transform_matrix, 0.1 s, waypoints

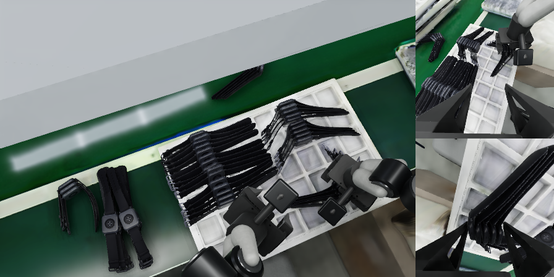R 285 -278 42, 0 0 -100, 88 48 0, 69. L 293 -85 161, 31 -66 -69, -90 -44 0, 64. Camera 225 71 891, 31 -11 -94, -34 -94 0
right matrix: -0.477 0.879 0.000 0.285 0.879 0.477 -0.002 -0.278 -0.002 -0.002 -1.000 0.042; gripper: 0.069
left matrix: 0.303 -0.899 0.315 0.293 -0.616 -0.437 -0.655 -0.085 0.727 0.005 -0.687 0.161; gripper: 0.064

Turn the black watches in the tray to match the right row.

right matrix: -0.482 0.876 -0.003 0.285 0.876 0.482 -0.005 -0.280 -0.003 -0.005 -1.000 0.042; gripper: 0.051
left matrix: 0.299 -0.899 0.319 0.291 -0.614 -0.437 -0.657 -0.085 0.730 0.001 -0.683 0.159
